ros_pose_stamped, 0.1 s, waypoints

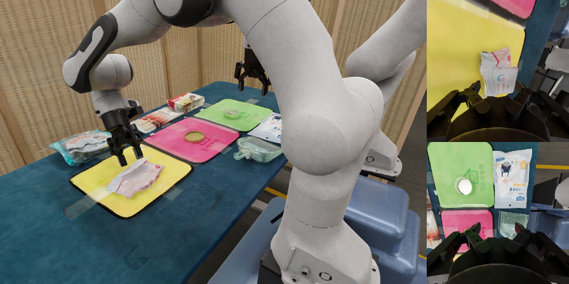R 364 -151 188, 0 0 -100, -100 0 0, 85. L 536 286 54, -59 18 -79, -81 -11 57, 85. Camera -68 691 520, 51 -70 -50, -81 -59 0
right_pose: {position: {x: 0.3637, y: -0.1510, z: 0.1876}, orientation: {x: -0.707, y: 0.708, z: 0.001, w: 0.000}}
right_gripper: {position: 0.0849}
left_pose: {position: {x: 0.5359, y: 0.2862, z: 0.0540}, orientation: {x: 0.687, y: -0.651, z: -0.290, w: 0.144}}
left_gripper: {position: 0.0848}

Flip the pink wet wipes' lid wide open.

right_pose: {position: {x: 0.3635, y: -0.1512, z: 0.1875}, orientation: {x: -0.708, y: 0.707, z: 0.001, w: -0.002}}
right_gripper: {position: 0.0850}
left_pose: {position: {x: 0.5361, y: 0.2844, z: 0.0610}, orientation: {x: 0.684, y: -0.655, z: -0.285, w: 0.146}}
left_gripper: {position: 0.0850}
